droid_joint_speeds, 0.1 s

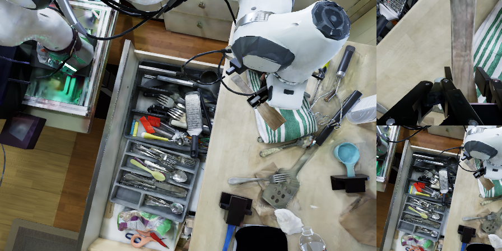R joints -7 30 -1 -84 -9 116 39, 701 -125 95, 1 -16 -99, 69 72 -11, 36. Camera 517 -305 750, -2 11 -99, 98 18 0

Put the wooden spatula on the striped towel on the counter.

[0.05, 0.28, -0.04, 0.42, 0.02, -0.15, 0.11, 1.00]
